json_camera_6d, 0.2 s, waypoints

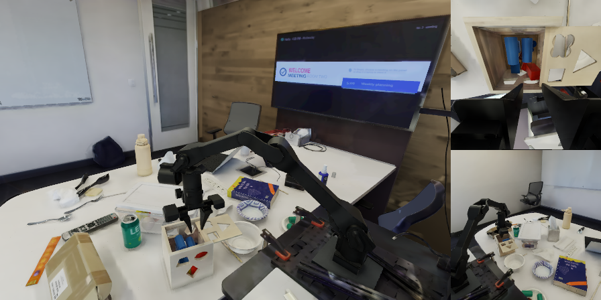R -93 249 699, 5 97 23, 91 -14 39, 31. Camera 659, 4 -94 -35
{"arm": {"position": [-0.093, 0.249, 0.699], "rotation": [-0.411, -0.192, 0.891, 0.910, -0.137, 0.390], "gripper": 0.031}}

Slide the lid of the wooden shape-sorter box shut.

{"arm": {"position": [-0.034, 0.234, 0.735], "rotation": [-0.410, -0.236, 0.881, 0.909, -0.191, 0.372], "gripper": 0.021}}
